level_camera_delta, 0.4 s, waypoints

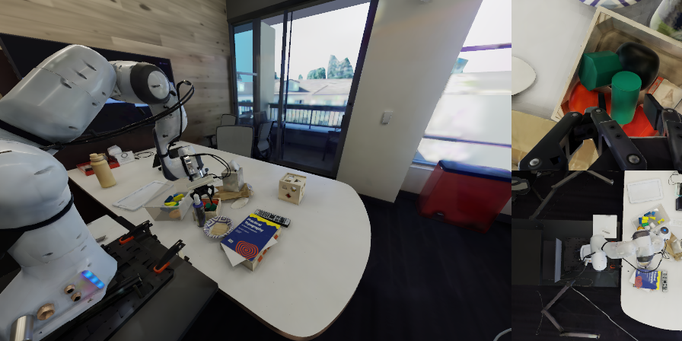R -291 592 790, 24 97 -9, -88 17 -44, 45. Camera 655, 0 44 90, 100 1 0

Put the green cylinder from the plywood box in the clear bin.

R500497498500500500499
